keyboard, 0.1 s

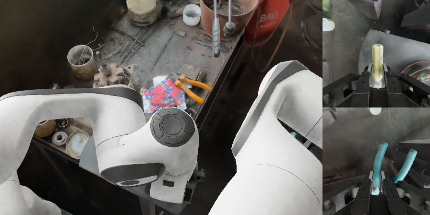R 339 796 338, 0 100 0, -66 -1 -75, 11. L 37 846 271, 6 100 6, -98 4 22, 17. Camera 1102, 0 88 48, 100 0 0

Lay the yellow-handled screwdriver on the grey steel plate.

R> x11 L> f5 j1 x17
